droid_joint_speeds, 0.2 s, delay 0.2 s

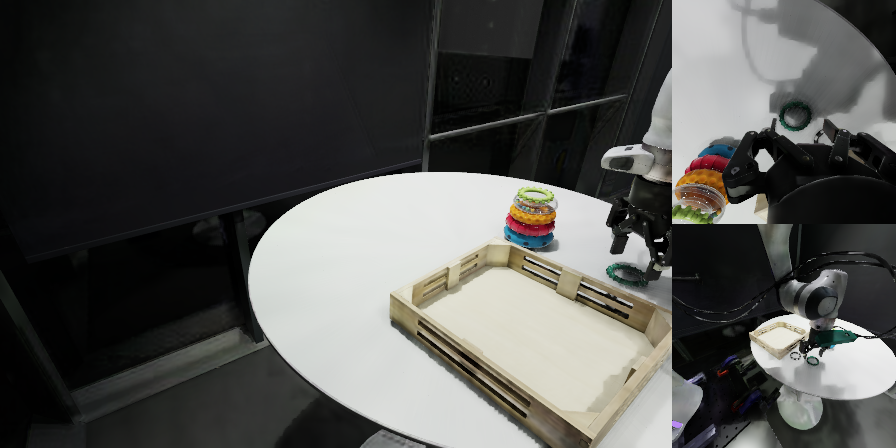R joints -32 25 12 -131 -13 153 -69, 498 -158 33, -2 0 -100, -88 48 2, 80. Camera 280 560 436, 77 -42 -47, -50 -86 -5

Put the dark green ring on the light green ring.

[0.01, 0.00, -0.01, 0.01, 0.00, 0.00, 0.00, 0.08]
